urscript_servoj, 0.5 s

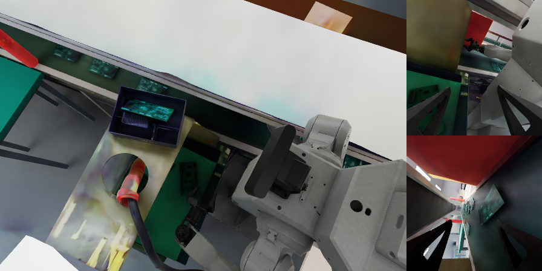R joints 30 6 -33 106 -85 -9 7, 358 -513 95, 91 -39 -15, -23 -17 -96, 89. L joints -36 26 4 -124 15 18 78, 238 116 207, 1 -98 -21, -95 -8 32, 89. Camera 244 141 1275, 13 -23 -96, -86 -51 0
servoj([0.5317, 0.1007, -0.5712, 1.8468, -1.4844, -0.1587, 0.1215]) # right
rq_move(3) # right
servoj([-0.6198, 0.4535, 0.0696, -2.1710, 0.2570, 0.3146, 1.3590]) # left
rq_move(2) # left

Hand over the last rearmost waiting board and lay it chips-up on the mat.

servoj([0.4469, 0.1242, -0.6365, 1.8050, -1.6902, -0.2050, -0.1348]) # right
rq_move(0) # right
rq_move(0) # left
